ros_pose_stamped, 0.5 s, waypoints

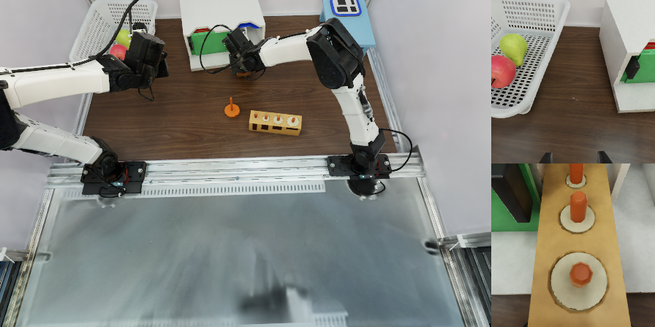R 430 -29 44, 72 10 -69, 14 -99 0, 52. L 317 255 171, 85 12 -51, 13 -99 -2, 30. Camera -291 -23 746, 39 -1 -92, -3 -100 0
right_pose: {position: {x: 0.4301, y: -0.0287, z: 0.0437}, orientation: {x: -0.917, y: -0.064, z: -0.392, w: 0.030}}
right_gripper: {position: 0.0521}
left_pose: {position: {x: 0.3172, y: 0.2554, z: 0.1711}, orientation: {x: -0.867, y: -0.054, z: -0.493, w: 0.040}}
left_gripper: {position: 0.0296}

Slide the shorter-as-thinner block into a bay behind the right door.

right_pose: {position: {x: 0.4441, y: -0.0308, z: 0.0413}, orientation: {x: -0.922, y: -0.071, z: -0.379, w: 0.023}}
right_gripper: {position: 0.0114}
left_pose: {position: {x: 0.3173, y: 0.2556, z: 0.1714}, orientation: {x: -0.867, y: -0.055, z: -0.494, w: 0.041}}
left_gripper: {position: 0.0304}
